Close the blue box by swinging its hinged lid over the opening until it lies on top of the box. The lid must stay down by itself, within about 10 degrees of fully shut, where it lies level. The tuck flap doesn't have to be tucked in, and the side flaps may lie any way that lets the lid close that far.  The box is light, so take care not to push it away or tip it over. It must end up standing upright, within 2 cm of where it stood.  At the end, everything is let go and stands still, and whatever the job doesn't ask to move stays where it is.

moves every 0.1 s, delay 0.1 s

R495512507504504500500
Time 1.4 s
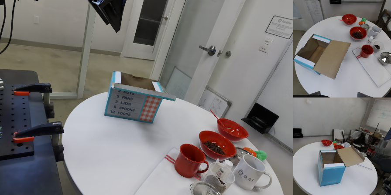C525 R483520391565566538549501413074

R491524515509507499500
R486536520512510499500
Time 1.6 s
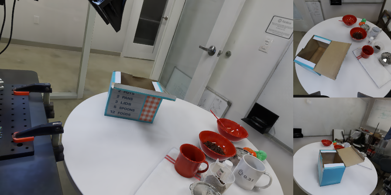C525 R482522393566563540549504413074

R487542521513513500500
R493538521515517499500
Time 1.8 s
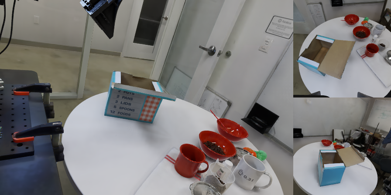C525 R477530396566563540546508411074

R498530519516517497500
R500528519518518496500
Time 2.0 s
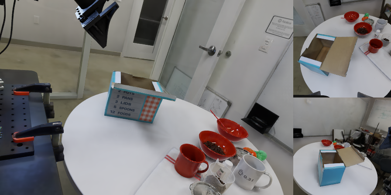C525 R475536400568561540540514409074

R501529519519519495500
R502524516517517496500
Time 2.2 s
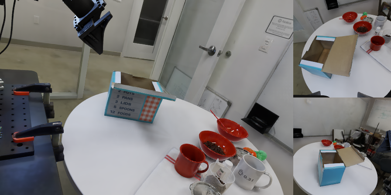C525 R474541403572557539534520408074

R503526516518518496500
R506528517520520496500
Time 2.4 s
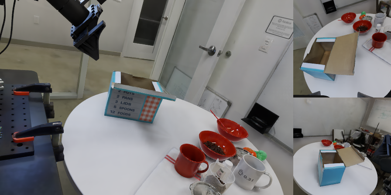C525 R473545405575553538528527408074

R505525513516517497500
R505530511516518499500
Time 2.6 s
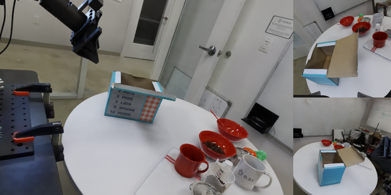C525 R473551408578550537522533408074

R508527512519520497500
R509531514522521496500
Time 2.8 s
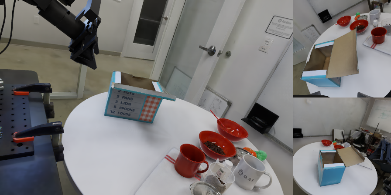C525 R474554411582546534515540410074

R508536512523522497500
R513529509525523496500
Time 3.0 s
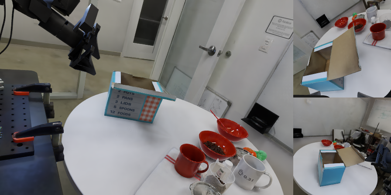C525 R474562413584545530507546412074

R516521510527523495500
R514508506522517494500
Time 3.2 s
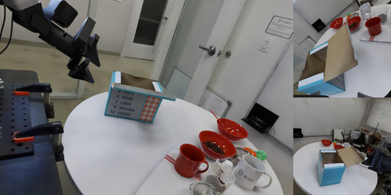C525 R476568415587542525498555416074

R514504504521516494500
R513504501519515495500
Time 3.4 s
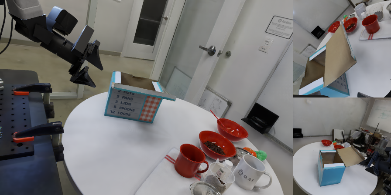C525 R478569416590537523494563422074

R512510501516514497500
R507509499511511498500
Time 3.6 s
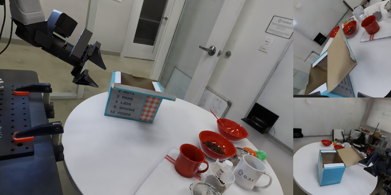C525 R479571416592535519490568428074

R508505500510509498500
R509502501510508497500
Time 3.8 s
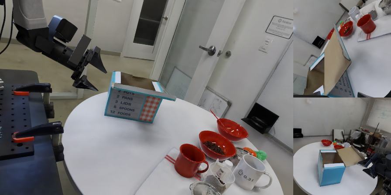C525 R480572416593533517487571431074

R509505501509508498500
R508508498508508499500
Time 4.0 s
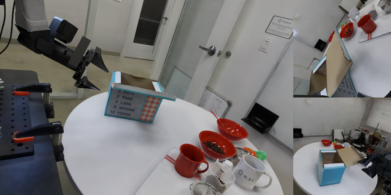C525 R482572418594531516486575435074

R508508497507508499500
R508508497507508499500
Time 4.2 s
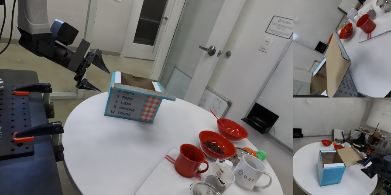C525 R483573418594530514484577438074

R506507497505507499500
R503506496503505500500
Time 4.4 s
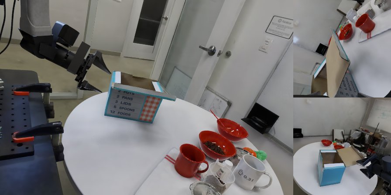C525 R484574418595530513483579441074

R502504495502504500500
R501505495
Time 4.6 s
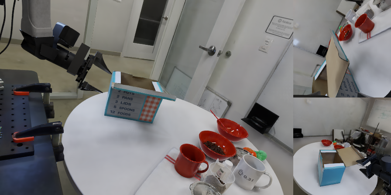C525 R484574418595529512483580443074

R500506495
R500506495
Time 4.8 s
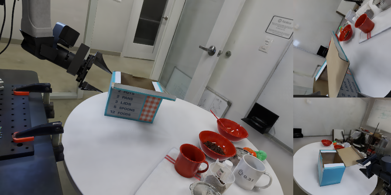C525 R484573418595529512483581444074

R500506495
R500504496
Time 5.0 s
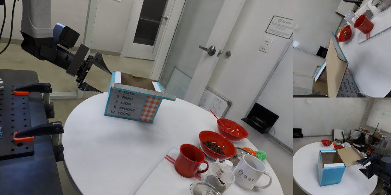C525 R484574418595529511482581444074

R499503498
R499502499
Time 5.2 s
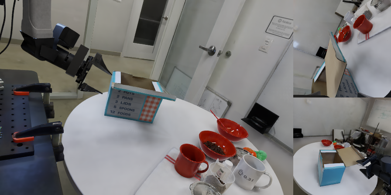C525 R484574418595529510482581444074

R499502499
R500501499
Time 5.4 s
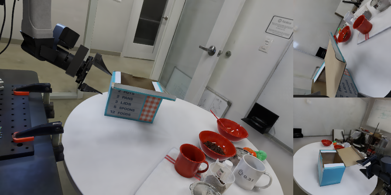C525 R484575417595529510481581444074

R500501499
R508502501499498500460
R517504503499498500460
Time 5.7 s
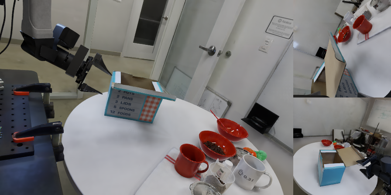C525 R485575417595529510481581444061

R525502506498497500474
R530496510497496499495
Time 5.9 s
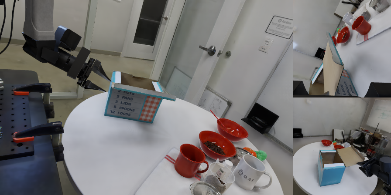C525 R489577416595530508480580443023

R522485515490492497510
R514479517482490496500
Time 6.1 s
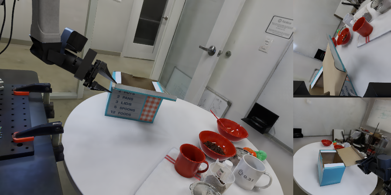C525 R494574418596527508482580443034

R504479518475489497500
R500474518471489496500
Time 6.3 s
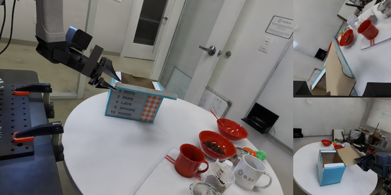C525 R495572419596527509485574434034

R497472522470490495500
R496474521469491495500
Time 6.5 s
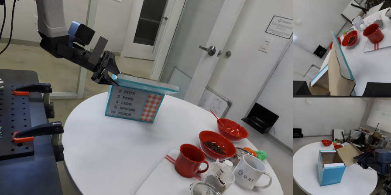C525 R496568424596524511492566426034

R495480519467492495500
R496482516467493495500
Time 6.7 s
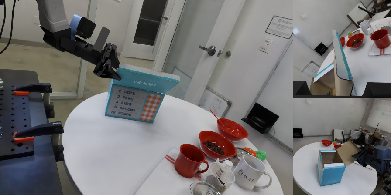C525 R495565428596523513498556417034

R496483517467494494500
R496483519467495494500
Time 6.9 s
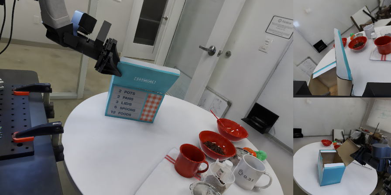C525 R494562431597522513502544410034

R496487521467495494500
R496494522466495495500
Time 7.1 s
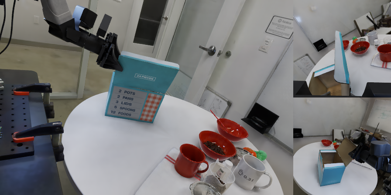C525 R494557436597518514507533406034

R496503520464496497500
R496508519463496498500
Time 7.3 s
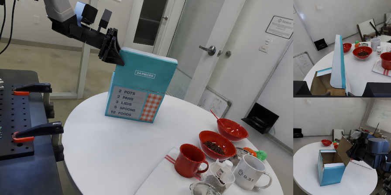C525 R494557441598517514510519402034

R496509519463496498500
R495509520463496498500
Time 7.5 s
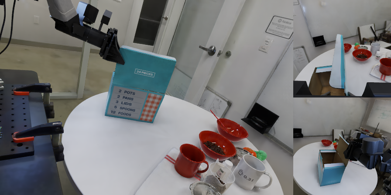C525 R494557445598517513513505401034

R495512519463496498500
R495514519464495498500
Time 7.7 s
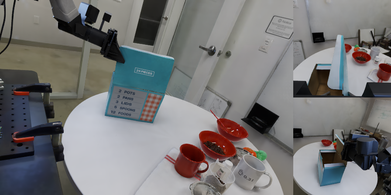C525 R493558450598517513515490402034

R495516518464495498500
R496518517464495498500
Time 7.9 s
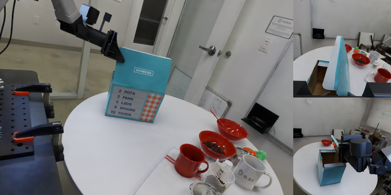C525 R492561453598517513517475405034

R496519516464495498500
R496520515465495498500
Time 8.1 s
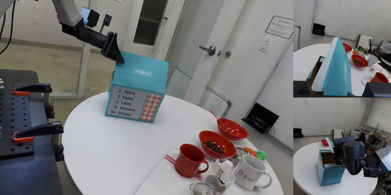C525 R492564457598518513519461410034

R496521513465495498500
R496522513465495498500
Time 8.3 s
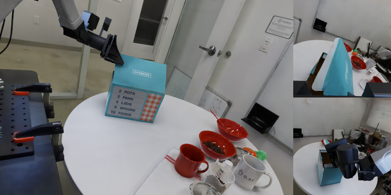C525 R492567460598518513521448417034

R493520508469496498500
R489516505473496498500
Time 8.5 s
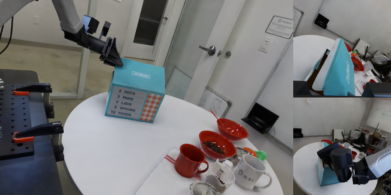C525 R491571462597519513522437426034

R482510500481498499500
R478504500488499499500
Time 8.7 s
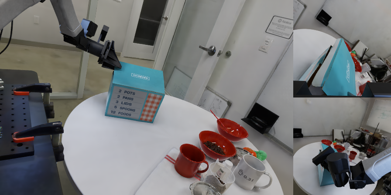C525 R489573462597519512522429433034

R471500498493499499500
R466499496495500500500
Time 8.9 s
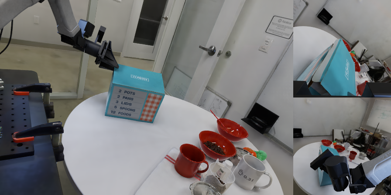C525 R485573463597518512522428434034

R462492492495500500500
R460478492
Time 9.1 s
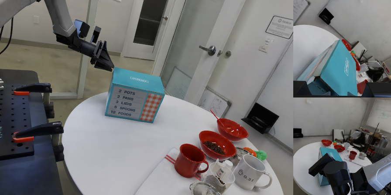C525 R479576462597519513523425438034

R465458493
R471443495
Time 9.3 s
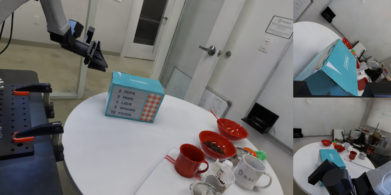C525 R473574461597520513524424440034

R483451495502502499500
R492468493
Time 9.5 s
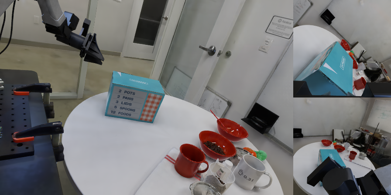C525 R469565462597519513523426437034

R498486493
R499495494497501501500
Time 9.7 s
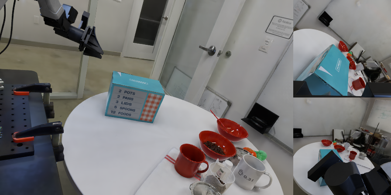C525 R469563461598518513522426437034

R500494496
R500493497
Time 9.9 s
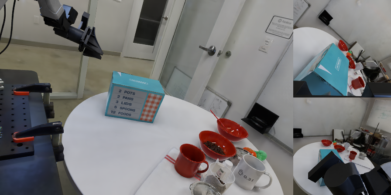C525 R469564460597519512522425438034

R500491499
R500490500
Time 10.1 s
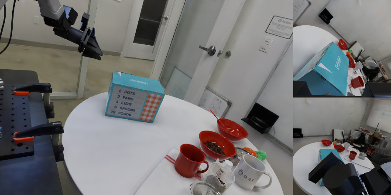C525 R468564460597520511523424439034

R500490501
R500491502
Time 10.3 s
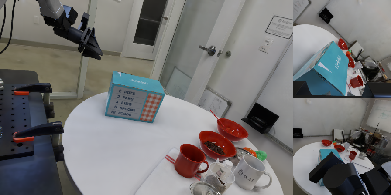C525 R468563460597520511523424439034

R500495502
hold
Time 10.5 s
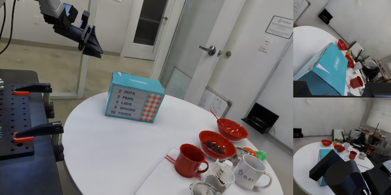C525 R468561460597519512522425438034

hold
hold
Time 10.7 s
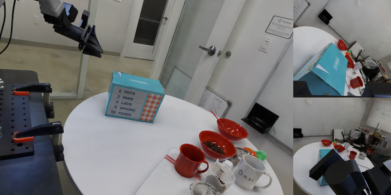C525 R468561460597519512522425438034

hold
hold
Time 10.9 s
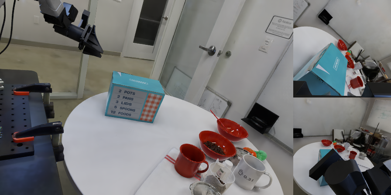C525 R468561460597519512522425438034

hold
hold
